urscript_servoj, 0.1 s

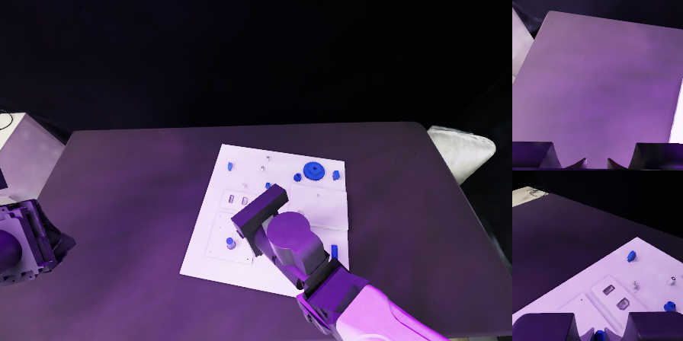R joints 35 96 43 27 -1 0, 366 5 78, 74 52 -43, 58 -82 0, 10. L joints 13 74 65 -40 3 3, 319 313 182, 65 9 -75, 14 -99 0, 24. Camera 210 -1 554, 52 -5 -85, -9 -100 0
servoj([0.6033, 1.6774, 0.7579, 0.4782, -0.0170, -0.0021]) # right
rq_move(221) # right
servoj([0.2183, 1.2885, 1.1314, -0.6957, 0.0510, 0.0566]) # left
rq_move(174) # left

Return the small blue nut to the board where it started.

servoj([0.4899, 1.6187, 0.7834, 0.3535, -0.0217, 0.0079]) # right
rq_move(255) # right
rq_move(171) # left
